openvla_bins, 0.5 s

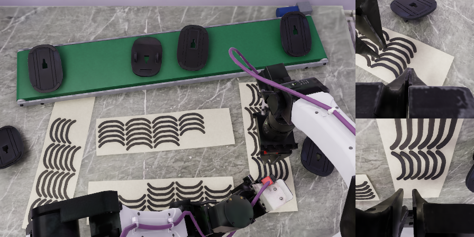R 213 92 833, 1 40 92, 100 -4 0, 14. L 203 157 804, 81 -35 48, 51 82 -27, 0. Camera 863, 2 -39 -92

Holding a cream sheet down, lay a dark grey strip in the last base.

128 129 131 129 128 129 42 128 128 128 128 128 128 0
